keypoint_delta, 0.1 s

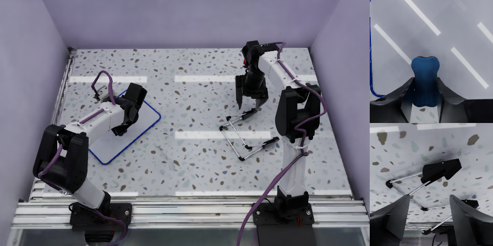R 243 884 571, -1 100 0, 100 1 -5, 62. L -247 893 488, -52 76 39, 66 6 75, 29. Camera 969, 0 87 49, 100 0 0

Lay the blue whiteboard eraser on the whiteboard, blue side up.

R503494498518500533483498455 L502493508489501484528506528
